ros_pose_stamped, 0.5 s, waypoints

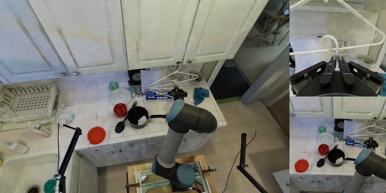R 618 -107 266, 97 -15 -17, -15 -99 0, 7. Camera -95 265 1245, 56 -9 -82, -16 -99 0
pose: {position: {x: 0.6181, y: -0.1067, z: 0.2658}, orientation: {x: 0.763, y: -0.058, z: 0.641, w: 0.049}}
gripper: {position: 0.0069}

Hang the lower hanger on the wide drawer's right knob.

pose: {position: {x: 0.5460, y: -0.1883, z: 0.2677}, orientation: {x: 0.814, y: 0.038, z: 0.579, w: -0.014}}
gripper: {position: 0.0000}
